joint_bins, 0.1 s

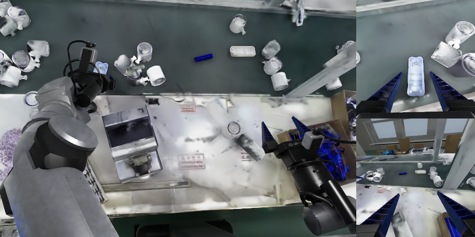R joints 31 -18 14 -118 -3 4 -83, 337 -214 142, 95 15 -29, 16 -99 -1, 103. L joints -59 42 -111 -33 56 -12 30, 551 346 5, 68 -14 -72, -20 -98 0, 78. Camera 144 212 824, 28 -16 -95, -5 -99 15

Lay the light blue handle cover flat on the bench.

128 128 128 128 128 128 128 255 129 124 124 134 127 125 122 193
